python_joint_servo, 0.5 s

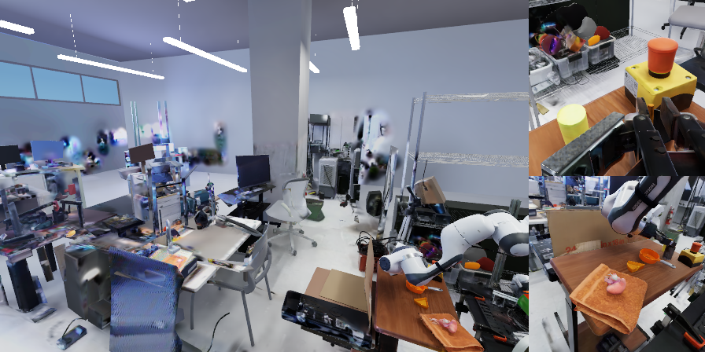R joints 21 63 -21 -75 -31 85 -40, 550 -137 79, -54 -77 -34, -82 57 1, 19. Camera 747 1379 888, 46 -86 -22, -88 -47 0
arm.servo_j([0.369, 1.104, -0.365, -1.308, -0.539, 1.483, -0.702])
arm.gripper.move(0.019)

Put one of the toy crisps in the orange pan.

arm.servo_j([0.402, 0.867, -0.362, -1.563, -0.530, 1.576, -0.694])
arm.gripper.move(0.039)
